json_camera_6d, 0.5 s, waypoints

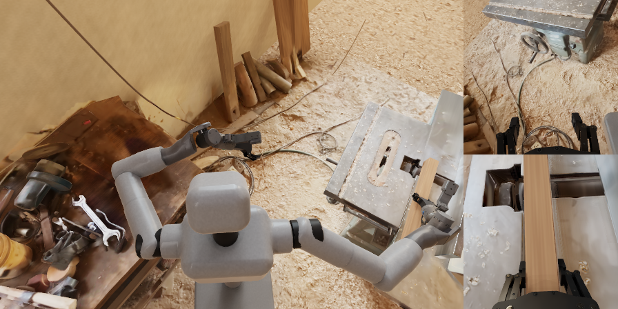R 847 194 1189, 39 -22 89, 85 47 -26, 40. L 105 -29 1118, 75 11 65, 5 97 -22, 72. Camera 1183, -2 -50 -87
{"right": {"position": [0.847, 0.194, 1.189], "rotation": [0.360, -0.858, -0.367, 0.847, 0.465, -0.259], "gripper": 0.040}, "left": {"position": [0.105, -0.029, 1.118], "rotation": [0.657, -0.196, -0.728, 0.049, 0.975, -0.218], "gripper": 0.072}}

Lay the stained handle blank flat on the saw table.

{"right": {"position": [0.797, 0.107, 1.225], "rotation": [0.354, -0.855, -0.379, 0.849, 0.464, -0.254], "gripper": 0.000}, "left": {"position": [0.105, -0.029, 1.118], "rotation": [0.657, -0.195, -0.728, 0.048, 0.975, -0.218], "gripper": 0.072}}
